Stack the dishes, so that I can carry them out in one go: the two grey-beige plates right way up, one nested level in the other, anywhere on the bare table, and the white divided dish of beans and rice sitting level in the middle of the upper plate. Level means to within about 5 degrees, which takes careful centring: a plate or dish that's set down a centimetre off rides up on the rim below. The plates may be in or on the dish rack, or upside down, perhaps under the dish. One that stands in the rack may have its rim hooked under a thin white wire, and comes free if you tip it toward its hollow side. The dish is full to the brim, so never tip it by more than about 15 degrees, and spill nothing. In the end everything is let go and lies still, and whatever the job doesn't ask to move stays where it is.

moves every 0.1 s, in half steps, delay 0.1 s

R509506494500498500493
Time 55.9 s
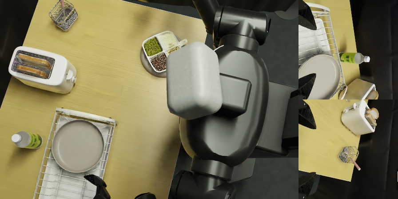C580 R476783412419558486485503599093e566775353 L428783225430559540549499587093e546773206

R518510490500498502493
R525514486499498502495
R526514488499498502500e556492495
R526514488499496502500e564488499
R532518488
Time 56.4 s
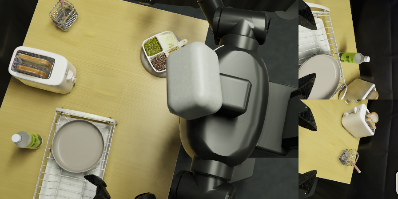C580 R480785409418555483482503598086e572775351 L428783225430559540549499587093e546773206

R526516488500498502500
R516510490e542488496
R519510492498498500493e552484504
R526514490500496498493
R526516490500498502495
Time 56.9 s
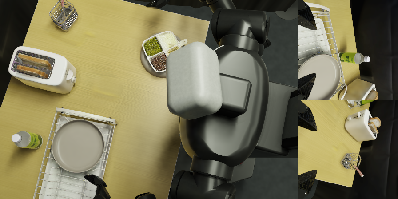C580 R486788406418554481479503598084e583772349 L428783225430559540549499587093e546773206

R526516488499498502500e545482489
R526516488e555476497
R530518487500496500500
R527516485
R520512491e537480500
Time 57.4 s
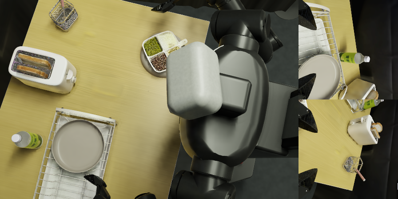C580 R491791403417552479477503597080e592769346 L428783225430559540549499587093e546773206

R519510492498498500493e545474506
R524516488500496500493
R525518486499496502495
R525516486e540472497
R526516488499498502500e548464505
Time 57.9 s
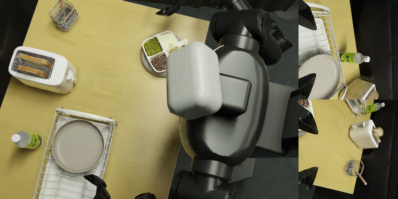C580 R496794400416550477475503597074e599765344 L428783225430559540549499587093e546773206

R531520484
R527518485498496500500
R518512490e530474507
R519512492498498500493e538466514
R525516486500496498493
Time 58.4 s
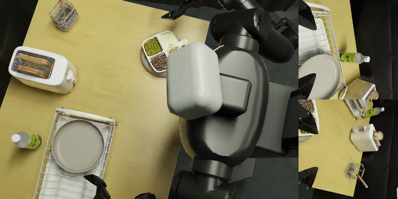C580 R501796397416548474472502596073e607758344 L428783225430559540549499587093e546773206

R525518486500498500495
R525516486499498502500e530470503
R525516486499496502500e534462513
R531520484
R527518485498498500500
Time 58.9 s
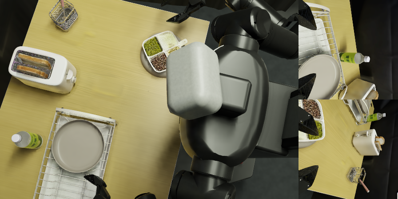C580 R507800394416547472469502595067e614751345 L428783225430559540549499587093e546773206

R518512490e522472513
R516512490498498500493e525466521
R525516484500494500493
R527518485498496500495
R525516486499498502500e516476508
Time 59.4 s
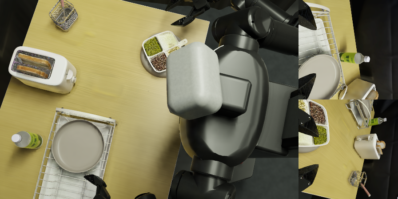C580 R512802391416545470467501594062e618746347 L428783225430559540549499587093e546773206

R523514486499498502500e518470516
R529520483
R525516486498496500500
R518512490e510482514
R519512492499498502493e510478518
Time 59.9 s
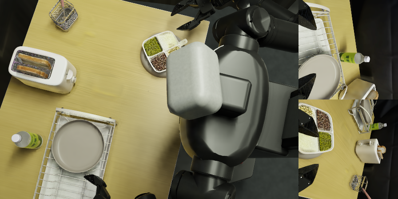C580 R518805387416543467464501593061e621742347 L428783225430559540549499587093e546773206

R523514486498496500493
R527518485498498500495
R523514486
R525516486499498502500e507486511
R523514486e507484519
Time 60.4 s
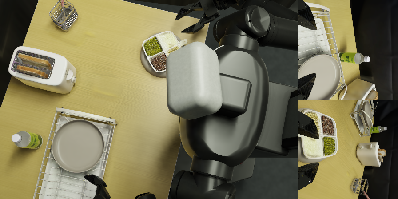C580 R523808385416541465462501593055e622740348 L428783225430559540549499587093e546773206

R525518486498496500500
R518512490
R515510492500498500493
R514508490500498502493e503490512
R516510490499498502495e504490516
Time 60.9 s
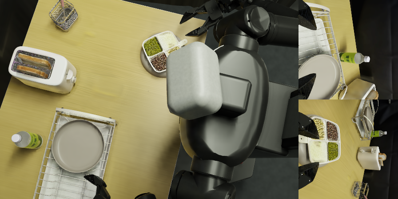C580 R528811382416540463460500592052e623738350 L428783225430559540549499587093e546773206

R517510492
R513508493
R511506493500498500500
R512508491
R511506493e501494512
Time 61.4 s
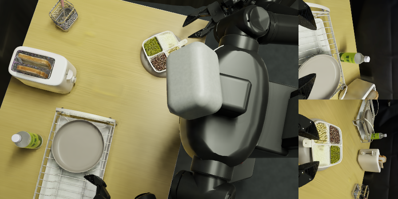C580 R531813380416539462459500591049e623737352 L428783225430559540549499587093e546773206

R509506494499498502500e499494515
R509506494
R507506494
R505504497
R507504496
